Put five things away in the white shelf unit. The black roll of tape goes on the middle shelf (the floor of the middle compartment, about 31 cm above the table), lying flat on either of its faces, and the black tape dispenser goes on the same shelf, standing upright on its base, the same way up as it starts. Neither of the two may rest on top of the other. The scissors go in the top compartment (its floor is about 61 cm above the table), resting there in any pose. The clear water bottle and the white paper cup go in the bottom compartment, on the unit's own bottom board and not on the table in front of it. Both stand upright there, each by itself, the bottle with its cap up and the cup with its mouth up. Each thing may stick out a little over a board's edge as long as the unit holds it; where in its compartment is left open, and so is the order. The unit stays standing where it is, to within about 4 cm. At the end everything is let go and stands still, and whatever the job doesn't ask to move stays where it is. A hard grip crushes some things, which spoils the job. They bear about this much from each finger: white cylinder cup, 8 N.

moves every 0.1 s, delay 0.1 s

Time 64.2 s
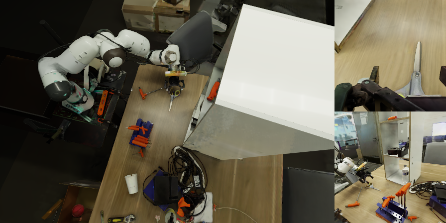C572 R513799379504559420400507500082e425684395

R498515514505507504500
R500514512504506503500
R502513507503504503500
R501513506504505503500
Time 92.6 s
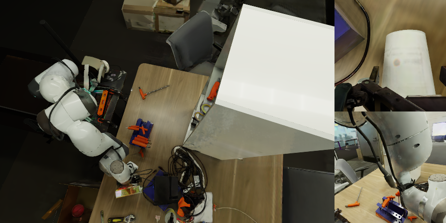C572 R439808220505594466402499481083e400662303

R503506496
R502504497
R502504497
R501504498
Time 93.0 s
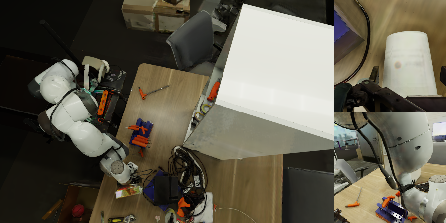C572 R439808220505594466402499481083e401663302

R501503498
R501502499
hold
hold
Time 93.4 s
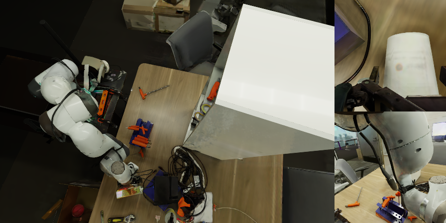C572 R440810219505594466402499480083e401664302

hold
hold
R499499501500500500490
R499499501500500500490
R499499501500501500493
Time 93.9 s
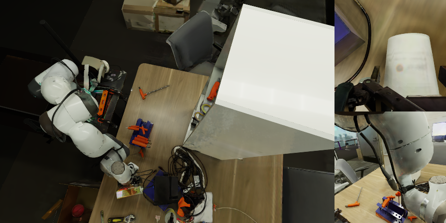C572 R440810219506594466402499480076e401664302

hold
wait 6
R498500505
R498500509
R498499509
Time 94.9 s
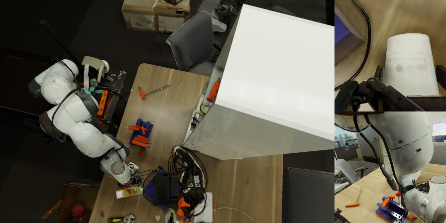C572 R440810219506594466402499481073e401664302

R498499511
R497498511
R496497510
R496498510
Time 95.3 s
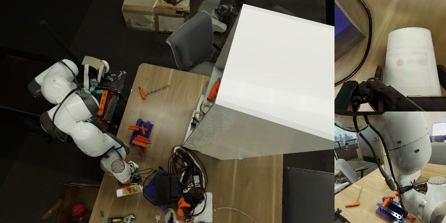C572 R440810221506594466402499480073e402664302

R496499509
R496500507
R496501506
R496502505
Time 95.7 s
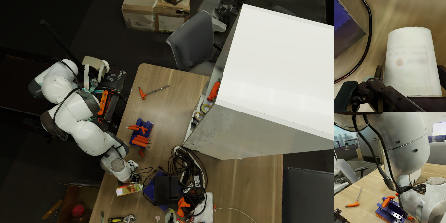C572 R440811222506594466402499480073e402664303

R496503505
R497502505
R497502505
R497502504
R497502504
R497502504
R497502504
R498502503
R498501502
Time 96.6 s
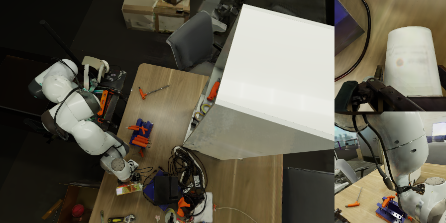C572 R439811223506594466402499481073e403664303

R499501501
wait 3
R503486502501499500500
R506472504502500499500
R519453509504500498500
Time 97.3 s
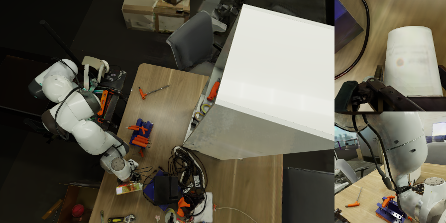C572 R439811224505594466402499481073e403663304

R530436514507500497500
R542428518510500496500
R547425520511501496500
R549429520512500495500
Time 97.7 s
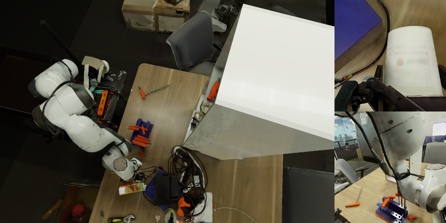C572 R449798228508595471401503483073e399654307

R551435520512499495500
R554441519513499495500
R557445518513499494500
R552455517512499494500
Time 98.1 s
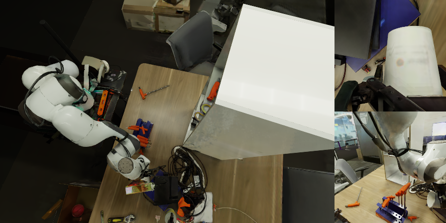C572 R464780236512598483401510486073e393645311

R546462517512499494500
R540469517511499495500
R528476510508498496500
R527478513508498496500
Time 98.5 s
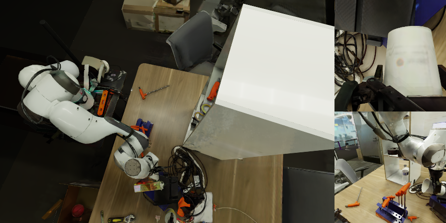C572 R478771244517598493402516489073e392643312

R528479518509498496500
R531479523511498495500
R526480517509498495500e495502493
R526483519509498495500
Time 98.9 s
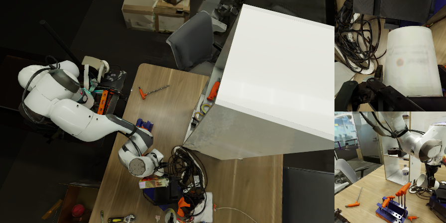C572 R486767252520598502402520491073e393643312

R525485522510498495500
R527487528511499494500
R524488521509499495500
R523491523509499495500
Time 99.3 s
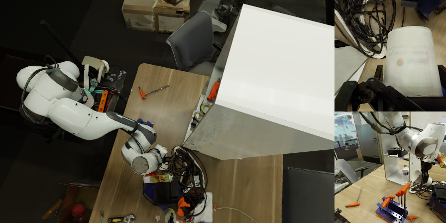C572 R492765262524597510403525493073e392643312

R522493526510499494500
R523494531511499494500
R519494524509498495500
R517496526509498495500
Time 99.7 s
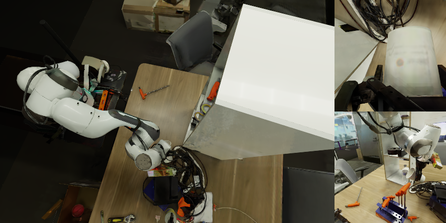C572 R498765272527594519404529496073e393643312

R516497529510498494500
R516498535511498494500
R513497526508497494500
R513498527508498494500
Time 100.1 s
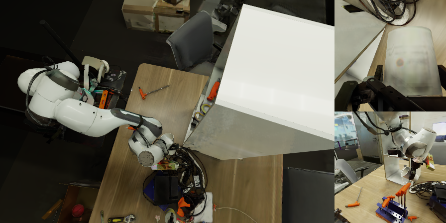C572 R503767283530591528405531499073e394645311

R515499529508499493500
R517500533510500493500
R515499524507500493500
R516501525508502494500
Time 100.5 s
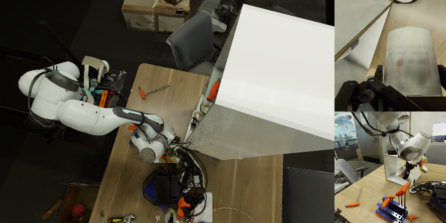C572 R506769295532587536406534503073e395646310

R518502526509503494500
R520503531511505493500
R518501523508504494500
R519502523509506494500
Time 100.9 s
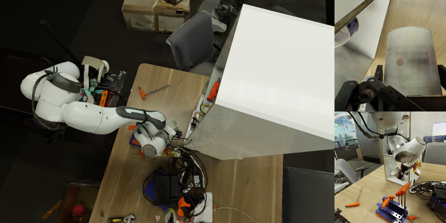C572 R509772306536583543407535510073e396649309

R520503524511508495500
R522504528512510495500
R524508531514512496500
R525510531515515497500
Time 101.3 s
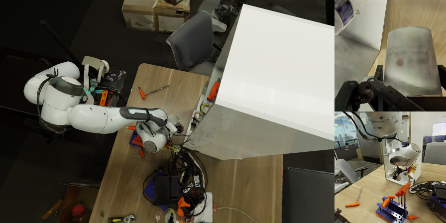C572 R514775317541577549409535521073e398653307

R522506522513513497500
R523507520514516498500
R525507519515518499500
R522502511512514498500
